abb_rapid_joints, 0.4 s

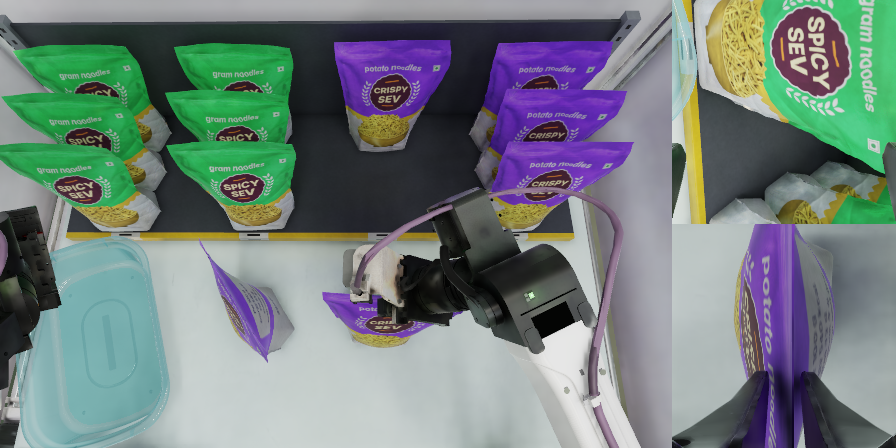R joints 25 100 115 -86 -33 -57, 278 -95 281, 0 61 -79, 100 -2 -1, 14. L joints 3 79 93 -63 -36 -87, 338 397 330, 50 62 -61, 77 1 64, 85. Camera 181 -22 902, 32 2 -95, 2 -100 -1
T_ROB_R: MoveAbsJ [25.4,100.2,115.0,-86.4,-33.2,-57.1], vmax, fine, tool0;
T_ROB_R: g_MoveTo 13.8;
T_ROB_L: MoveAbsJ [2.9,79.0,92.9,-62.6,-35.9,-87.3], vmax, fine, tool0;
T_ROB_L: g_MoveTo 84.9;

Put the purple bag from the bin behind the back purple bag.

T_ROB_R: MoveAbsJ [25.8,99.9,116.1,-85.4,-33.3,-56.5], vmax, fine, tool0;
T_ROB_R: g_MoveTo 0.0;
T_ROB_L: g_MoveTo 85.4;
